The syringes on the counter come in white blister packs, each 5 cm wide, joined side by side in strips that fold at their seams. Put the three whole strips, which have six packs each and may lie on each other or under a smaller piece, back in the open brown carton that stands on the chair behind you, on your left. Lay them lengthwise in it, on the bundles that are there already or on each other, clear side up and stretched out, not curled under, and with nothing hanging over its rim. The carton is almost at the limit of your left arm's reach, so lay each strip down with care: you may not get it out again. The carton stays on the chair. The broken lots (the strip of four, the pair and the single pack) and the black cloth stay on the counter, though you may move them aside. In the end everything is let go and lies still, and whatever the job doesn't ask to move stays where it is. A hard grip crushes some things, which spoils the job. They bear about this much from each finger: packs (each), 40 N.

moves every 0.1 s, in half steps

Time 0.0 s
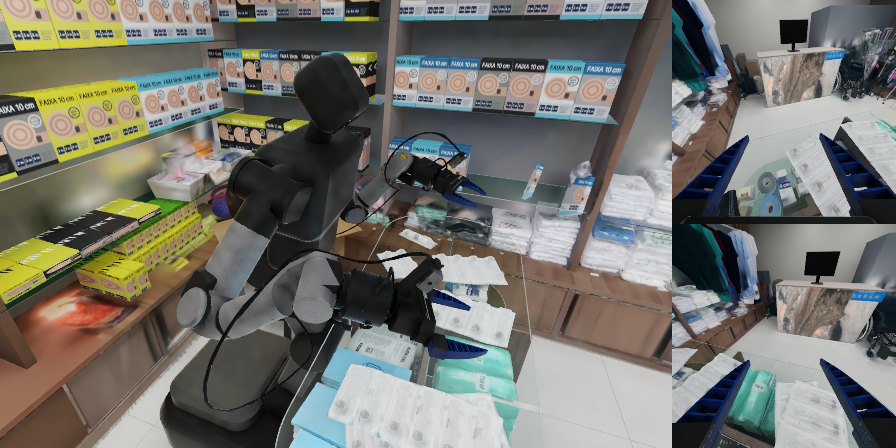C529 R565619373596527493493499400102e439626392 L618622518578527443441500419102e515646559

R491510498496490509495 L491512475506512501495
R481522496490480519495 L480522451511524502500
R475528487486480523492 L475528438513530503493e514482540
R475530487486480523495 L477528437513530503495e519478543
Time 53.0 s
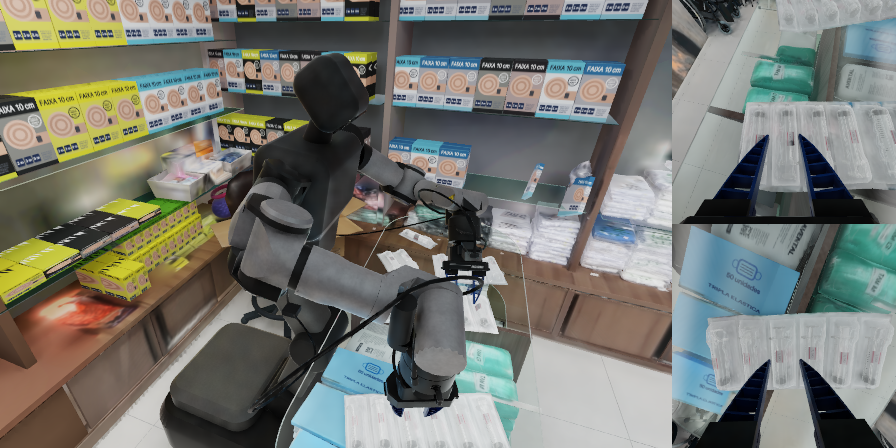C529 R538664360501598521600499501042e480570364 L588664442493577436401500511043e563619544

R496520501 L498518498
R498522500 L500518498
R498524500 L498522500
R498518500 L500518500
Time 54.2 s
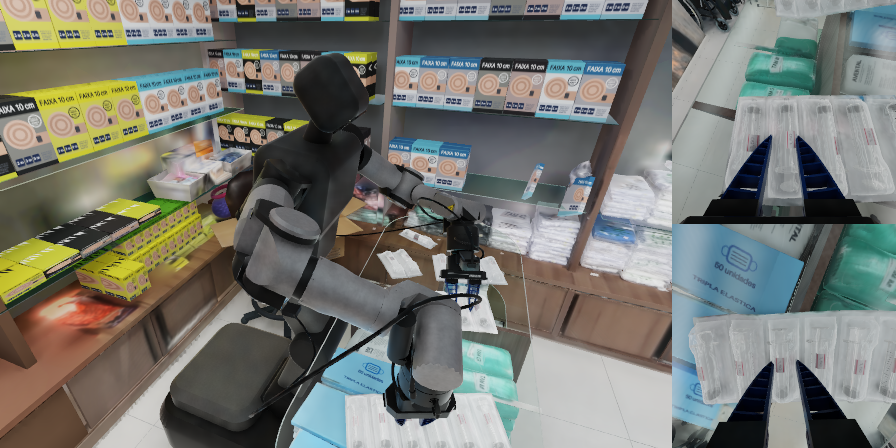C529 R538670360500598521600500501029e481573365 L588671442493577436401500511032e561622543

R498502500500500500471 L500500500500500500469
R498502500500500500471 L500500500500500500469
R498502500500500500471 L500500500500500500469
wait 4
L500494500
L500488500
L500480500
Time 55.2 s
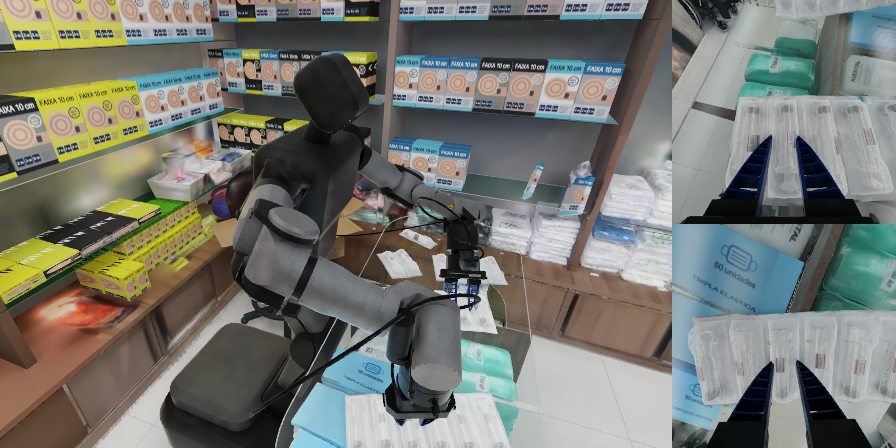C529 R538671360501598521600499501029e481573364 L588670442493577437401500511032e562621543

L500472500
L500468500
L500466498498498498490
L500460498
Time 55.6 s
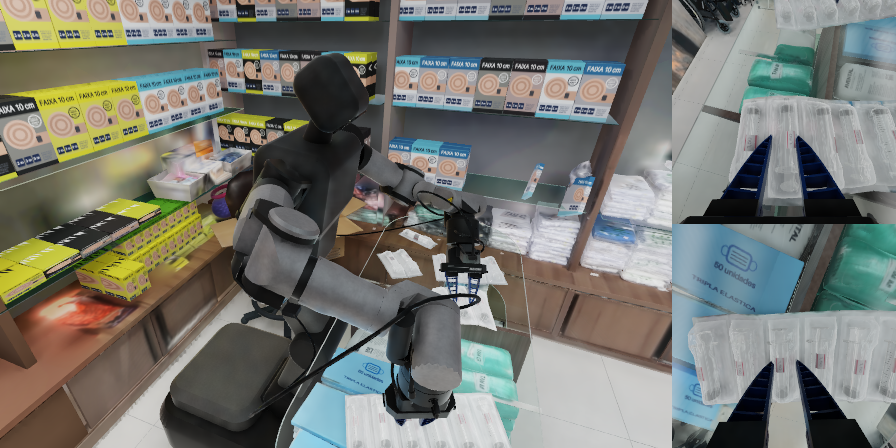C529 R538671360501598521600499501029e481573364 L587665442493577436401500510032e563619544

L500458500
L502452500
L500448500498500500490
L498440500496498501490
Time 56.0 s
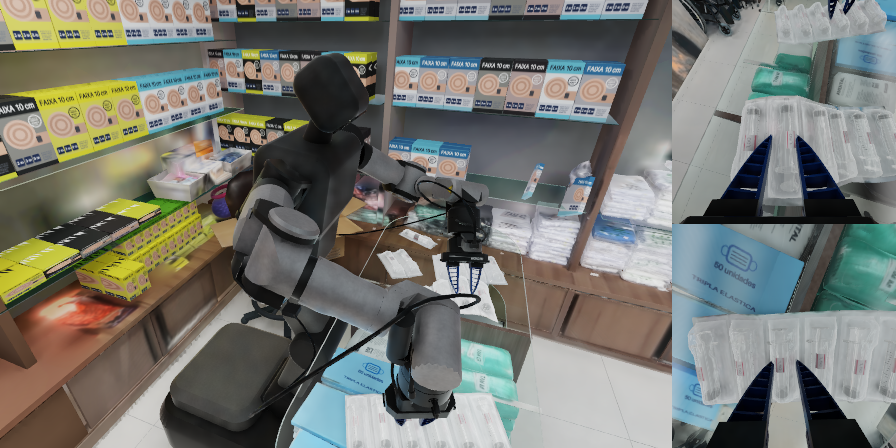C529 R538671360501598521600499501029e481573364 L587655442493576436400499510032e565616545

L498438500e517462515
L496432501498498498490e522454516
L496430503497496496490
L495426505
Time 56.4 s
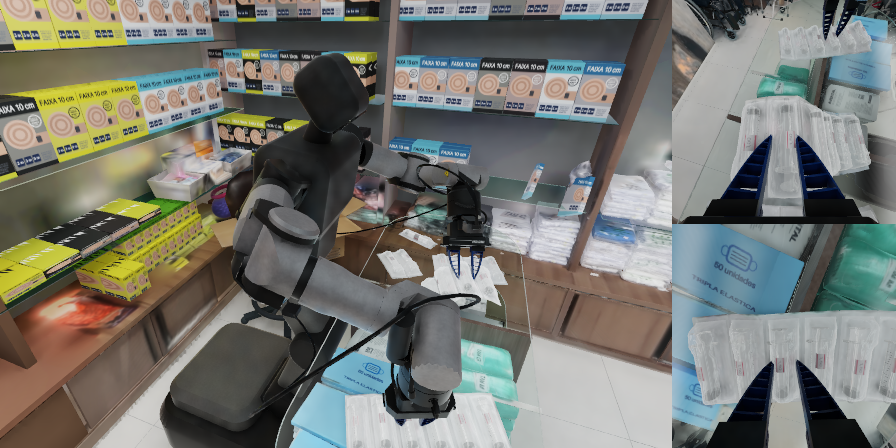C529 R538671360501598521600499501029e481573364 L586643443495575434400499507032e568608547

L495422505498496498490
L495416505496494499490
L493414506496494499490e516436517
L493414507496494499490e516428519
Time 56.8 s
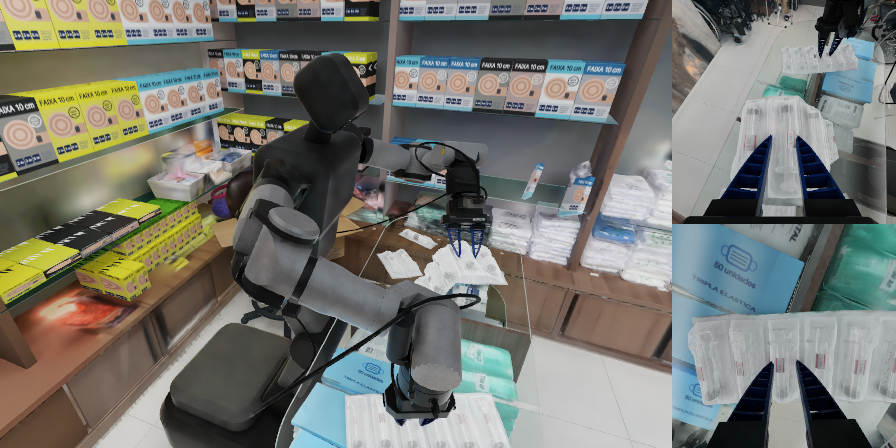C529 R538671360501598521600499501029e481573364 L584626444497574432400499503032e571600549

L495416507497496496490
L491418506498496498490
L493414506498494498490
L493414506495494497490e504430511
